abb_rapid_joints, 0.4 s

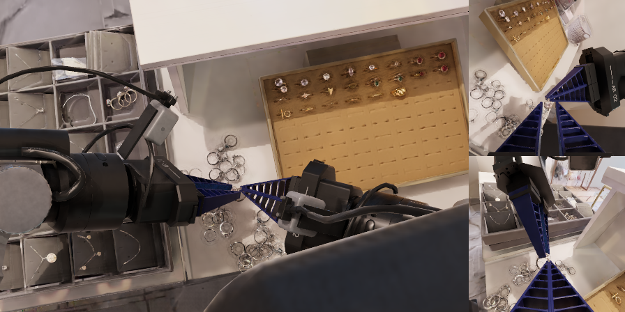R joints 10 -46 38 -129 -32 18 -117, 268 -30 118, 55 74 -39, 84 -51 22, 2. L joints -22 37 -28 -101 92 68 109, 272 -8 126, -10 -86 -51, -65 -33 68, 20. Camera 144 24 875, 22 -7 -97, -28 -96 0
T_ROB_R: MoveAbsJ [10.3,-46.3,38.3,-128.6,-31.9,18.2,-117.5], vmax, fine, tool0;
T_ROB_R: g_MoveTo 1.7;
T_ROB_L: MoveAbsJ [-22.4,37.0,-27.9,-100.9,91.8,67.7,108.8], vmax, fine, tool0;
T_ROB_L: g_MoveTo 20.4;

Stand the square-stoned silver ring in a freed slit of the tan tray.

T_ROB_R: MoveAbsJ [10.3,-46.3,38.4,-128.6,-31.9,18.1,-117.5], vmax, fine, tool0;
T_ROB_R: g_MoveTo 0.0;
T_ROB_L: MoveAbsJ [-21.9,37.2,-27.8,-101.5,91.3,67.1,108.2], vmax, fine, tool0;
T_ROB_L: g_MoveTo 0.0;
